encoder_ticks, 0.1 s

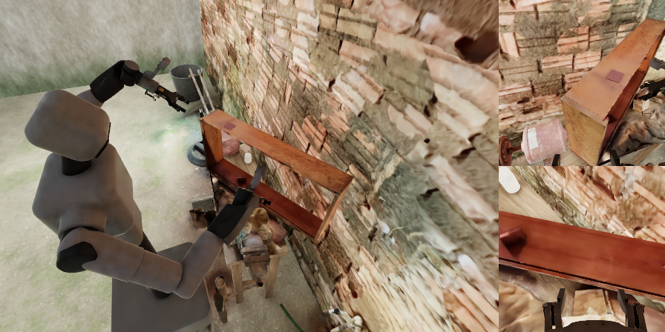R joints 44 19 -44 -78 32 62 11, 575 -12 120, 46 42 -78, 66 -75 -1, 70. L joints 73 62 -100 -117 -69 57 -43, 357 422 410, 74 -32 -60, -39 -92 1, 70. Camera 294 -616 1017, 25 65 -71, 94 -35 0
2553,2261,1549,1155,2417,2757,2177,70,2878,2756,911,720,1263,2698,1564,70

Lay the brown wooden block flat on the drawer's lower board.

2630,2198,1482,1300,2402,2795,2207,70,2878,2756,911,720,1263,2698,1564,70
